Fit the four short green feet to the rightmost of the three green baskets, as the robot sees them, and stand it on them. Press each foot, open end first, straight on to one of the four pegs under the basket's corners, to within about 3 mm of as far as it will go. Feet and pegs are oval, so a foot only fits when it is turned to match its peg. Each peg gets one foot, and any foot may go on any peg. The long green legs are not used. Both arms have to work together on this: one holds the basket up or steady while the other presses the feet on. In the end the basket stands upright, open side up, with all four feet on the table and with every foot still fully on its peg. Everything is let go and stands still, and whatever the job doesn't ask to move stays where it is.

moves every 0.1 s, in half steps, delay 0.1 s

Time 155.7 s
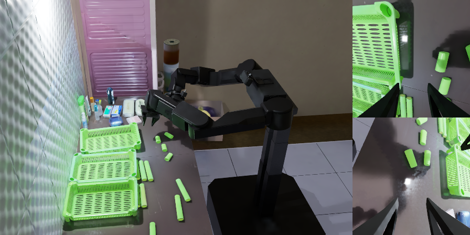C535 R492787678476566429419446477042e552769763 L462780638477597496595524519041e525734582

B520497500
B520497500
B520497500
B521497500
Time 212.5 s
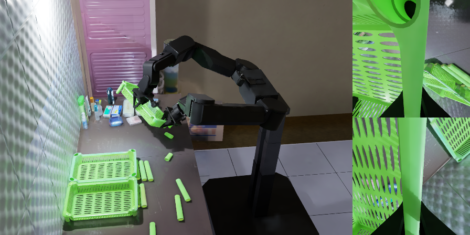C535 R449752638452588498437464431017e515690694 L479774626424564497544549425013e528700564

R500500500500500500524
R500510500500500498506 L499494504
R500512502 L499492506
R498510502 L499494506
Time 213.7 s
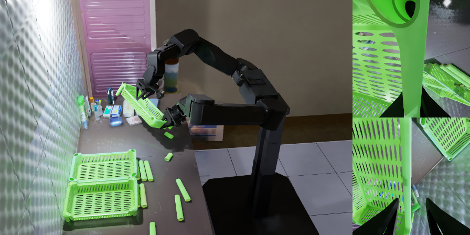C535 R456739637452588496438463431040e521681696 L479775626424565498544549425013e528701563

R535492525499498494500 L494504487523486491490
R546484534497498496500 L489506474532480488490
R553500539497496494500 L484502468534476488490
R553520541497496492500 L484502470534476488490
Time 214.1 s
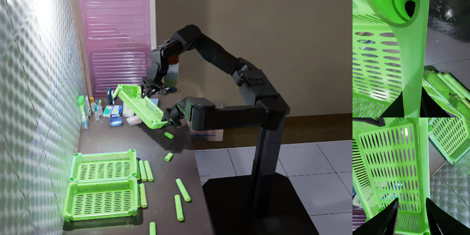C535 R464738641457590492437464431040e523678702 L479776625428570504554559440013e529706557

R554536535499494492500 L483502476534478490490e513542447
R554538531499494492500 L485504474534478490490e515544447
R553542531499496490500 L485504472536478488490
R551546531501498490500 L486500470534478490490
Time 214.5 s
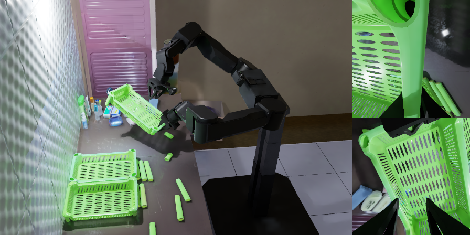C535 R473746646463592489437466430040e524679711 L477777623432573513565567463013e532713548

R547552528501498490500 L485498472534478490490
R547556524502496488500e487532541 L487502472534480488490
R544564522500496488500e479542538 L488500470534480490490
R543570514496498485500 L486496468533480492490
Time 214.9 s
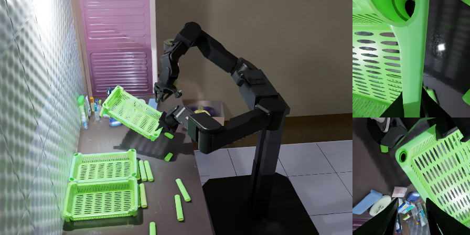C535 R481756650468594490435470430040e523683717 L475777620435573522572568488013e535719541

R539564511500498488500 L490492470535480490490
R533562508502498488500 L491490473535480490490
R529572510504498488500 L493486475533482492490e529538461
R525574511504500488500e473550507 L499484478533482492490e529538463
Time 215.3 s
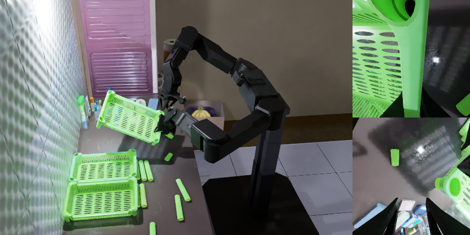C535 R487768650476596488434475430040e519690720 L474775617436570531576564512013e540725534

R519568508505500489500e471552502 L504482484537482491490
R516564500502502486500 L510480487535486492490
R509552493502502488500 L515480494535488492490
R503546490503502490500 L516482498535488492490
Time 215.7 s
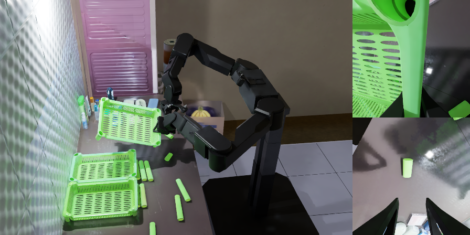C535 R491781652485598491431483430040e514699719 L474771615435564541576553538013e544731529

R497542490505504491500 L516482498533490492490
R497542492505504491500 L518480500533490492490
R495536493505506489500e481532477 L516478500533490494490
R495532493507508489500e482532480 L518482502533492494490
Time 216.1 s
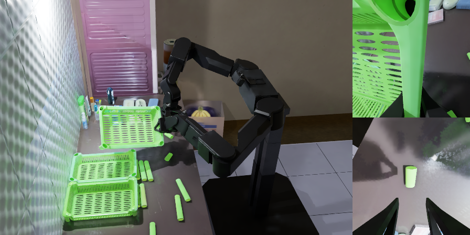C535 R492788651491600495429490430040e511703716 L475767615434556550574538555013e548736525

R493520489503506494500 L516490500521496495490
R494510487501504494500 L514490500517496496490
R493508491503504494500 L512484502521496497490e513524490
R491512491505506495500 L516486502521496495490e515526490
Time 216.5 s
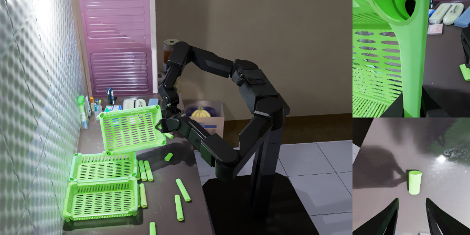C535 R491792650496600497426495433040e509707713 L477765615433550555572528563013e550739524

R497512496502502496500 L512494500515498496490
R494514499502502498500e492520497 L512490500512498498490
R494514499e492522499 L512486502517496496490
R495516495500504498500 L514486502521496497490
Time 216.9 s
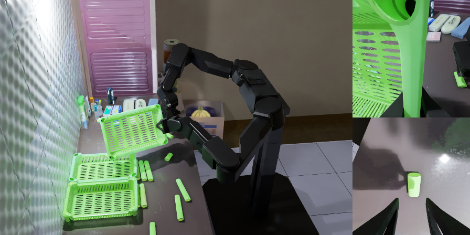C535 R492795649499600500426499433040e508709711 L478764616432546557570518569013e552743523

R492508497 L514490502514498498490
R490502497 L510494499506500499490
R494500497 L508496499
R496500498 L506496499
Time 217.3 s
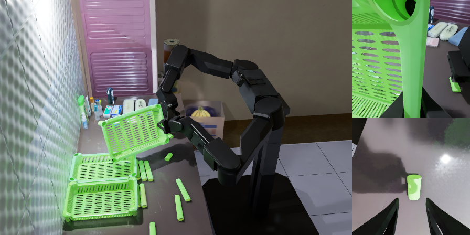C535 R491796649499600500425499434040e508711711 L478763616432543559569514571013e553745522

R495500495 L506498499
R497500496 L506498499
L504498499
hold
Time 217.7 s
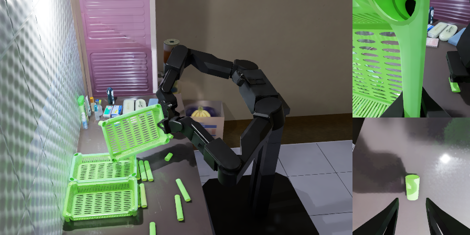C535 R491796649499600500425499434040e507711711 L479763616432543559570513571013e553745522

hold
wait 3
R498520498
R497542496500498498500
R498552498
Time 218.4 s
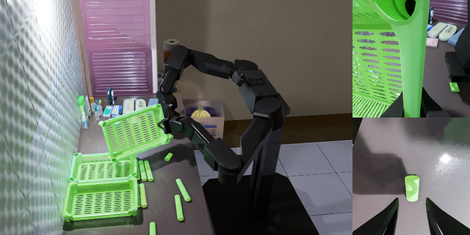C535 R490800649499600500425500434040e507713710 L479763616432543559570513571013e553745522

R501544496
R496524498
R496516498
R497506496e497516506
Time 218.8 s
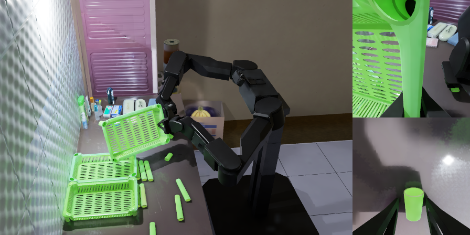C535 R491806649501600500425501433040e505719709 L479763616432543559570513571013e553745522

R498506498e497514506
R500506500498500500495
R500506502500500500495
R501506504500500500494
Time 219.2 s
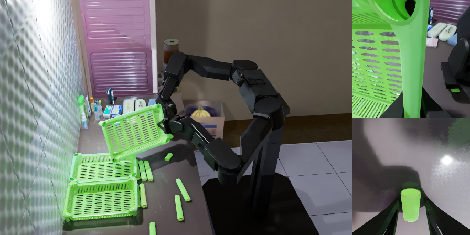C535 R491806648500600500426500433036e505720710 L479763616432543560570513570013e553745522

R499506504
R499508504500500500495
R499508506
R499506506502502500468
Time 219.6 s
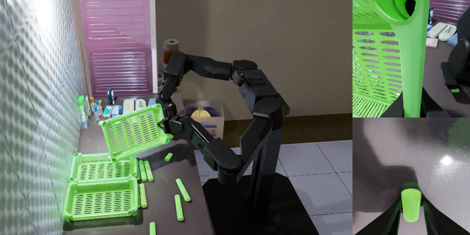C535 R491806648500600500426500433031e505720710 L479763617432543560570513570013e553745522

R500506504502502500469
R499506506500502500477
R501506506500502500477
R499484506502502500477
R500464504
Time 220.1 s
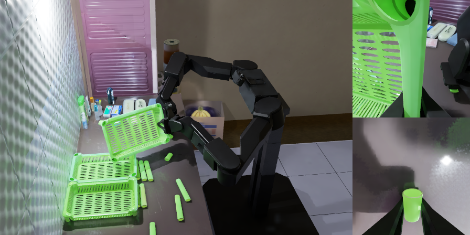C535 R490806648499600500425499434024e506719711 L479763617432543560570513570013e552745522

R494432501489508505490
R482404498480516514490
R484396502472518515490
R486400500472516515490
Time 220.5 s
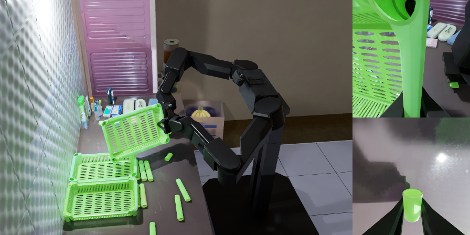C535 R487794648493599490419489443024e508714717 L479763617432543560570513570013e552745522

R488408499470514514490
R485406494470512516490e528486568
R479406493470512518490e528494564
R475410493468512518490
